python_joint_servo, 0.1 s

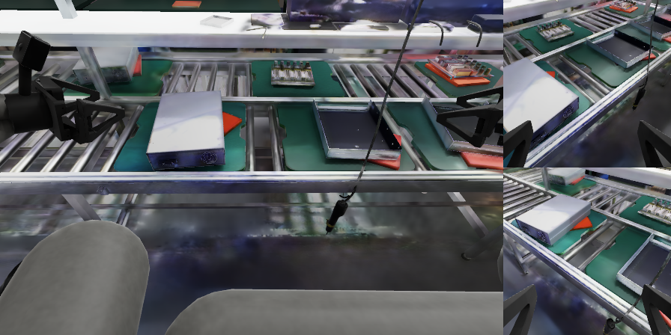R joints 20 45 63 -139 50 53 -60, 464 -313 418, 72 62 -32, 65 -76 0, 89. L joints 21 47 65 -136 50 51 -61, 463 330 420, 73 -61 -31, -65 -76 0, 89. Torso joints 699. Base. Camera 64 62 666, 70 0 -71, 1 -100 1
right.servo_j([0.350, 0.787, 1.103, -2.431, 0.868, 0.924, -1.047])
right.gripper.move(0.089)
left.servo_j([0.369, 0.816, 1.128, -2.377, 0.881, 0.882, -1.071])
left.gripper.move(0.089)
torso.move(0.699)
base.move(0.000, 0.000, 0.000)

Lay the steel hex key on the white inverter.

left.servo_j([0.367, 0.816, 1.128, -2.377, 0.881, 0.883, -1.070])
base.move(0.001, 0.000, 0.000)
